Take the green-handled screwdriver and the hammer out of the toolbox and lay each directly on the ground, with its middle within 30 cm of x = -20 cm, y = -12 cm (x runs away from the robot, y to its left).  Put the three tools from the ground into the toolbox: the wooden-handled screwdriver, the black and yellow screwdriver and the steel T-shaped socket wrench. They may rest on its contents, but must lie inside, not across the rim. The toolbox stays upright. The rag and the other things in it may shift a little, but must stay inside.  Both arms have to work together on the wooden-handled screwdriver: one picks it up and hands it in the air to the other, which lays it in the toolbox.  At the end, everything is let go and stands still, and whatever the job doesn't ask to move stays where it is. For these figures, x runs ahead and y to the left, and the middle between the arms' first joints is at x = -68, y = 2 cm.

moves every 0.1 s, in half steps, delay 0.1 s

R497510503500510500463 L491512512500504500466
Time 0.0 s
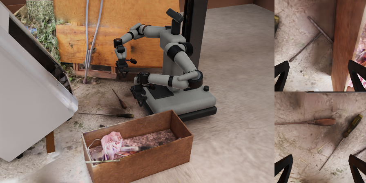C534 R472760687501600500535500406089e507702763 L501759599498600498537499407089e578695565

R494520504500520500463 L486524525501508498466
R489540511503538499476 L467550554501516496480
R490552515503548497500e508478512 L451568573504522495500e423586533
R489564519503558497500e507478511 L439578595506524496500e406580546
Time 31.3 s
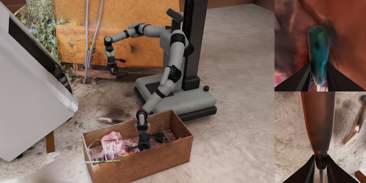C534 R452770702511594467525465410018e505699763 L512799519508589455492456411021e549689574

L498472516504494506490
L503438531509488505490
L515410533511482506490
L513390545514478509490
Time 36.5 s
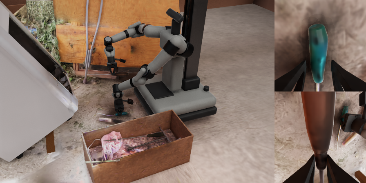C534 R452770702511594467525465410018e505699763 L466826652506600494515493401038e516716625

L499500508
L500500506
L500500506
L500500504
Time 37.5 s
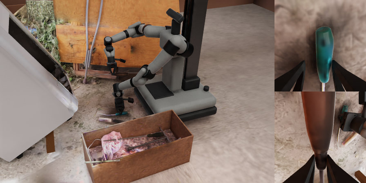C534 R452770702511594467525465410018e505700763 L468823657507600498514497401040e517715619

R510498461490500498490 L497404469499498504500
R523498421477498493490 L513392443510494508530
R533500390468496488490 L527394423520488510530
R538496365461496485490 L542400400524486509517
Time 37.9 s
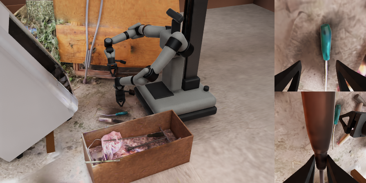C534 R454770694513591460525458413018e505703762 L470804656504600507515506401059e522708603

R534490359458496486490 L543402392526484512500e600428371
R530488357457498488490 L545398402529484513500e612428388
R534492359457498488490 L548398407534484513500
R535494361460498487490 L550400406532486512500
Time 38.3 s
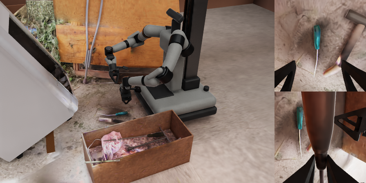C534 R462768664522573435522431431018e504719751 L481782638493594533523533409068e543692578

R539498363461496485490 L550398408530486511500
R538494360458496486490 L545396414529486513500
R538490360456496486490 L545400419530486511500
R541490368461496485490 L535430436521490508500
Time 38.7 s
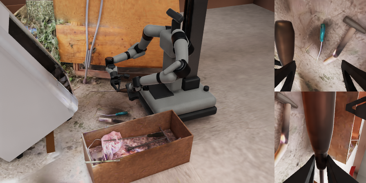C534 R467768641527554421517416448018e505732738 L490764626483584551527554420068e561679570

R539490374463496486490e516550401 L522454453511494506500
R530486404470496489490 L511476481505500504500
R521488433479496492490 L504490491
R508490467488498498490 L499498491
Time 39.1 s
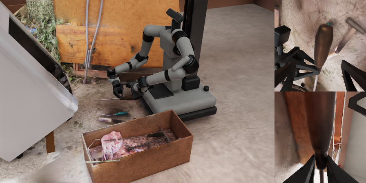C534 R474768619534533412511406469018e508742721 L494755619478578558528562427068e570672569

R506494485 L498498493
R501494496 L500498494
R503498499 L500498496
R501496498 L500498496
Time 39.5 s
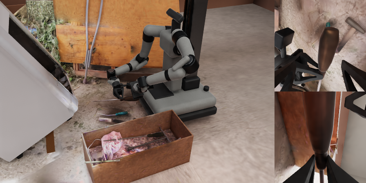C534 R474767617534532412511405470018e508743718 L494755619479579558528562426068e570672569

R503496499 L500498496
R503496497
hold
R501496498
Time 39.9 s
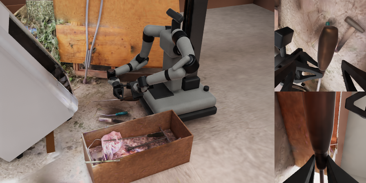C534 R474767617534531411511405470018e508743718 L494755618478579557527561426068e570672569

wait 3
R502488494501496496490
R505478487502494494490
R508460478505486491490
R512450473507482488490
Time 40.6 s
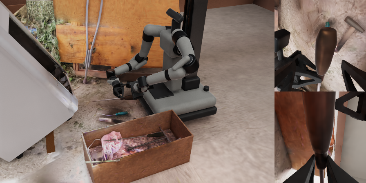C534 R476762614540529413507404472018e505740717 L494755618478579557527561426068e570672569

R505456476505488493490
R498466482503494499490
R500486487e478474507
R504494489e484478509
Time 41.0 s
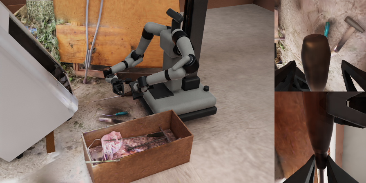C534 R479754610548529417506405471018e498734715 L494755618478579557527561426068e570672569

R494496498 L500502500500500500460
R492502505 L500500500500500500460
R496502505 L499500502500500500460
R497504503 L499500502500498500465
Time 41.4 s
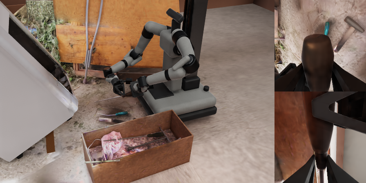C534 R479754609548529417507405471018e497732715 L494755618478579557527561426035e570672569

R495504502 L500500500500498500465
R495504502 L500500500500500500465
R497504503
R497504503
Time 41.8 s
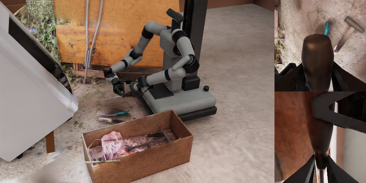C534 R479754609548529417506405470018e497732715 L494755618478579557527561426035e570672569

R497504503
R497504501
R497502501
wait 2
R497502501502502501539
R497502501502502501539
R502500501500500500532
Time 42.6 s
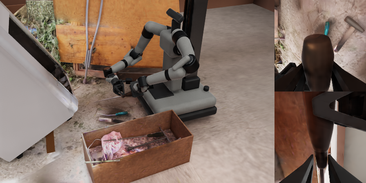C534 R478754609546530417506405470033e497732716 L494755618478579557527561426035e570672569

R508496496498498499512
R506496496
R503498497
R503498499
R494492515
R484486530
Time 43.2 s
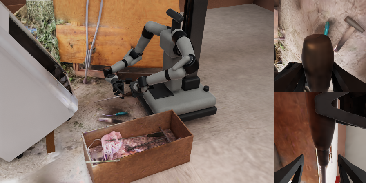C534 R477754610546529416505405470054e496731717 L494755618478579557527561426035e570672569

R472488575507502505500 L508500484496498499490
R464490613514504509500 L516502468491498496490
R477506636527508519500 L534500427479496494490
R493522645536510524500 L551500399471496491490
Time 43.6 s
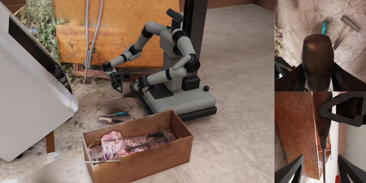C534 R474750624544534417509406466054e496726729 L495755614478581554529558424035e572670569

R506528643536510524500 L562500376467494490490
R507536641537512522500 L562500374467492490490
R507528607529510515500 L564500370466492489490
R507520573520506510500 L565500373466492489490
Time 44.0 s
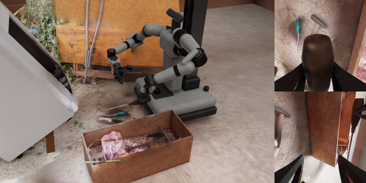C534 R474753653530561427522421443054e502712753 L508755588483593532536536414035e582662571

R502512535509504504500 L564498375465492491490
R501506513 L566498375466492489490
R496506505 L567502373466492487490
R497504503 L565504373466494489490
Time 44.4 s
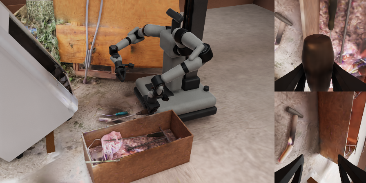C534 R475754657528564429523423440054e504707758 L521756564489599509542513410035e588658574

R497504503 L558532391469494491490
R497504503 L552556408476494491490
L536590445488496493490
L520608475495498496490
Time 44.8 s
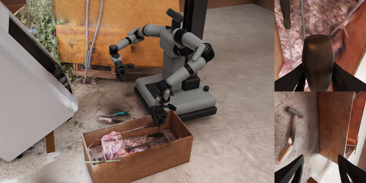C534 R475754657528564428523423440054e504707758 L530762544494599490546494411035e588659573

L502616501
L499616508e471572474
L500614506e474578478
L510618508
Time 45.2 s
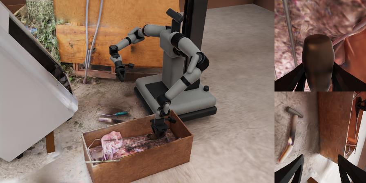C534 R475754657528564428522423440054e504707758 L530784542494599489546493412035e582670569

L514604507
L503586510
L489550507
L489530500
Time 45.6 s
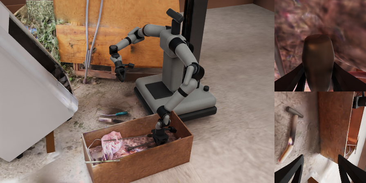C534 R475755657528564428522423440054e504707758 L533803544497599490546492412035e578683567

L496514500499502502516
L495504496499502502516
L496500499499502502515
hold
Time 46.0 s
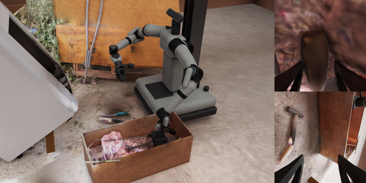C534 R474755657528564428522423440054e504707758 L532805544496599490546493412048e576685567

hold
hold
hold
hold
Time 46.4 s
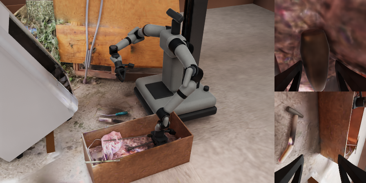C534 R474755657528564428522423440054e504707758 L532805543496599489546492411049e577685567

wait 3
L499482502
L499464504
L500424504
L509398505
L515376512
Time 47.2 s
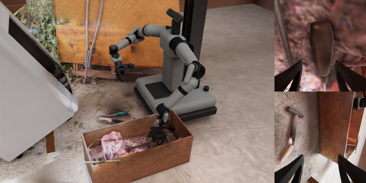C534 R474755657528564428522423440054e504707758 L530796546494599490545494411049e580678568

L517368517
L524370522
L522374521
L518408515
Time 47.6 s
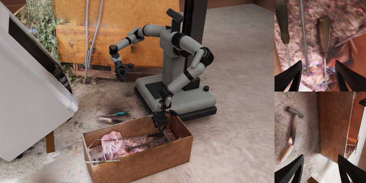C534 R474755657528564428522423440054e504707758 L533768552494599490545493411049e590660573

L514440509
L513476505
L511492506
L507498503
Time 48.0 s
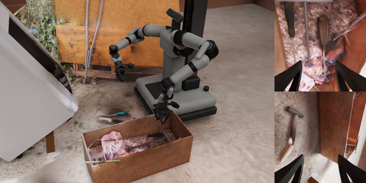C534 R474755657528564428522423440054e504707758 L534760552493599489545493411049e595655576

L507498503
L506500502
L507500503
L506500502
hold
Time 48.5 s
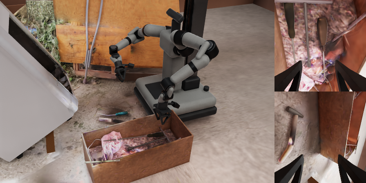C534 R474755657528564428522423440054e504707758 L535760553494599489545493411049e595654576

hold
hold
hold
hold
